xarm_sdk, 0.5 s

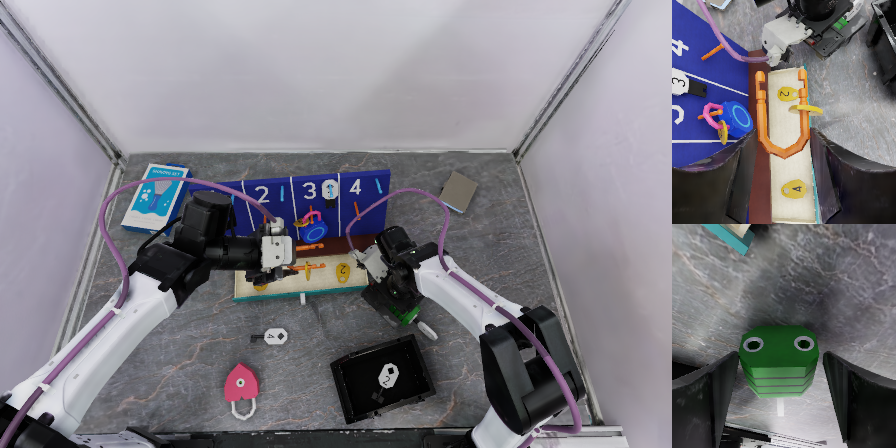R 289 -189 22, 7 6 -100, 70 -71 1, 80. L 334 46 211, 16 -87 -47, -97 -5 -24, 46. Camera 56 -23 877, 47 -2 -88, -2 -100 1
right.set_servo_cartesian([289.1, -188.9, 22.1, 179.7, -5.0, 44.6])
right.set_gripper_position(794)
left.set_servo_cartesian([333.9, 45.8, 210.8, -152.8, -58.5, -110.8])
left.set_gripper_position(458)

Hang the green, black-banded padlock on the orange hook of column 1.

right.set_servo_cartesian([289.1, -188.6, 26.4, 179.8, -5.1, 44.6])
right.set_gripper_position(164)
left.set_servo_cartesian([333.9, 45.8, 210.7, -152.8, -58.4, -110.8])
left.set_gripper_position(0)
